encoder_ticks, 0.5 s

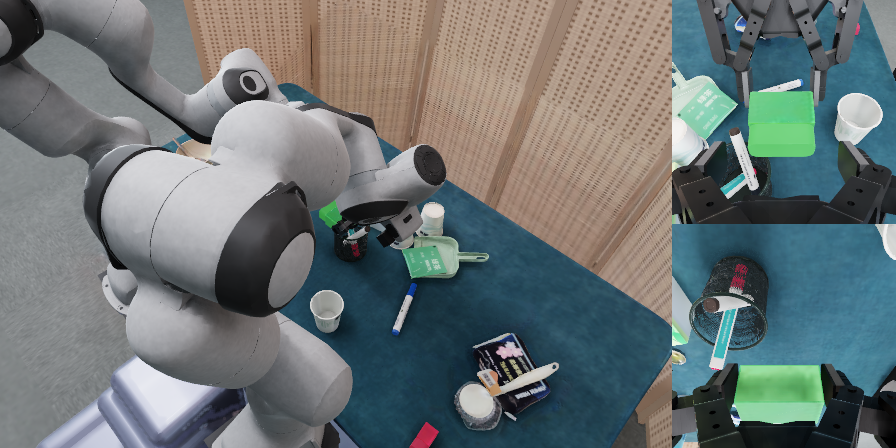R joints 14 -21 6 -160 50 135 22, 334 -47 207, -4 52 -85, -100 -8 0, 57. L joints -31 -29 16 -166 -62 137 74, 326 38 239, 6 -74 -67, -100 -8 0, 78. Camera -122 -538 1010, 41 48 -77, 76 -65 0
2209,1806,2111,228,2615,3590,2301,57,1701,1720,2232,162,1338,3610,2885,78

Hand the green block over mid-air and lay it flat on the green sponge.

2215,1805,2114,227,2630,3596,2301,45,1690,1732,2233,165,1322,3618,2896,78
